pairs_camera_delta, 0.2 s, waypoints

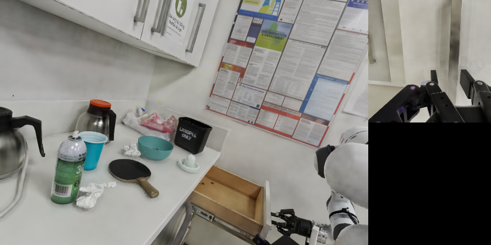R 424 463 979, -92 -14 36, 10 -99 -14, 36. Camera 407, 28 -93 -22

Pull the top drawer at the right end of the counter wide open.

position x=-1 y=-6 z=+2 rotation rx=+0.4 ry=+0.4 rz=-0.1 grip=-1
